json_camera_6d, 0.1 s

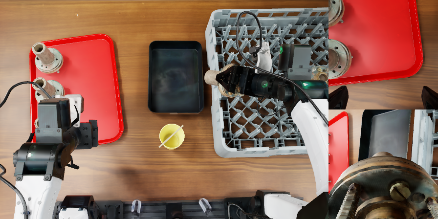R 186 -81 766, -59 -19 79, 79 7 61, 93. L -228 50 745, -4 -16 99, 100 -3 3, 76. Camera 909, 0 -30 -95
{"right": {"position": [0.186, -0.081, 0.766], "rotation": [0.173, -0.979, -0.108, 0.791, 0.073, 0.607], "gripper": 0.093}, "left": {"position": [-0.228, 0.050, 0.745], "rotation": [-0.020, -0.986, -0.164, 0.999, -0.025, 0.032], "gripper": 0.076}}

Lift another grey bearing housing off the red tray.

{"right": {"position": [0.192, -0.089, 0.756], "rotation": [0.039, -0.989, -0.144, 0.806, -0.054, 0.590], "gripper": 0.052}, "left": {"position": [-0.261, 0.044, 0.746], "rotation": [-0.124, -0.975, -0.185, 0.988, -0.138, 0.065], "gripper": 0.076}}
